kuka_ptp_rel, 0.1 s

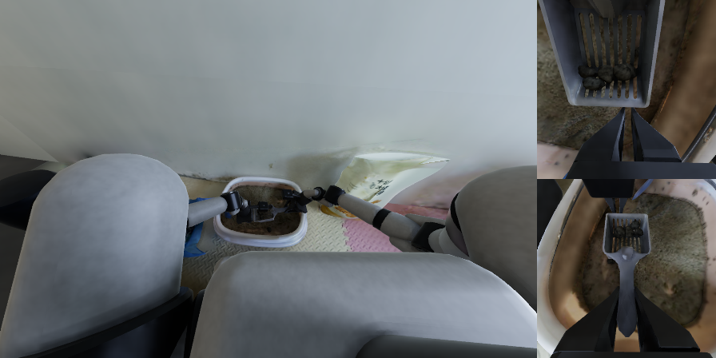R joints -17 36 -42 -91 -9 7 -56, 460 -36 127, -4 64 -77, 99 10 3, 21. L joints -22 45 -56 -102 -13 41 -46, 422 143 89, 3 -19 -98, -99 -14 0, 9. Torso joints 26. Base. Camera 64 59 753, 69 -1 -72, 0 -100 1

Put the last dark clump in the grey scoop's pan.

R: PTP_REL {A1 0.08, A2 0.11, A3 0.75, A4 0.84, A5 0.33, A6 -1.96, A7 -0.72}
R: GRIP(0.0)
L: PTP_REL {A1 0.00, A2 -0.37, A3 -0.37, A4 -0.34, A5 0.00, A6 0.92, A7 0.19}
L: GRIP(8.1)
